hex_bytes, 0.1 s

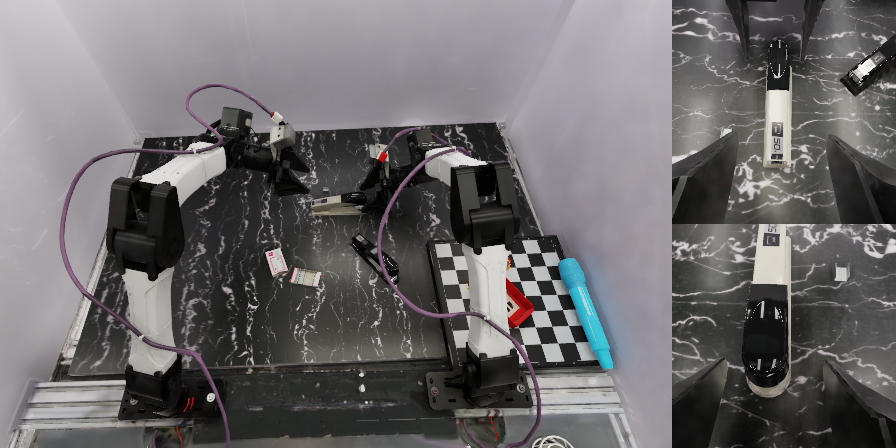R 54 789 597, -93 37 -2, -2 0 100, 66. L -88 694 585, 95 32 3, 4 -3 -100, 62. Camera 835, -2 84 55, 100 2 0

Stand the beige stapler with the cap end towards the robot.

7ED7FE80B7E980C808495800800800800800800542
